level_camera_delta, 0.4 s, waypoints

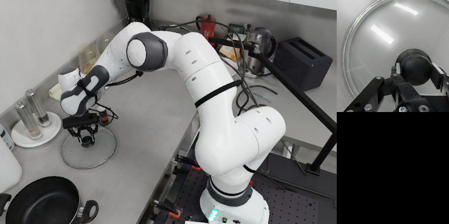R -365 935 755, 5 98 -21, -97 0 -24, 46. Camera 984, 0 71 71, 100 0 0

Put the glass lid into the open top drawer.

R500498499499500500460
